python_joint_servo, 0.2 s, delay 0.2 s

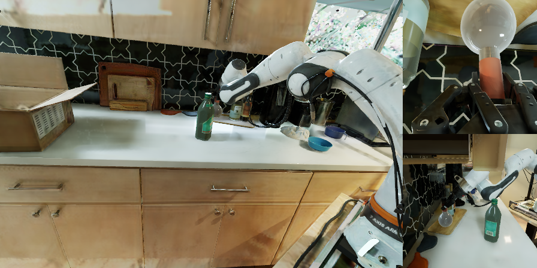R joints 8 53 -23 -69 -3 166 30, 910 -139 147, 66 -31 -68, 43 90 0, 41. Camera 51 663 445, 69 -57 -44, -59 -80 10
arm.servo_j([0.135, 0.926, -0.407, -1.211, -0.057, 2.901, 0.516])
arm.gripper.move(0.041)

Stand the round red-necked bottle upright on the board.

arm.servo_j([0.136, 0.971, -0.412, -1.160, -0.058, 2.888, 0.528])
arm.gripper.move(0.001)
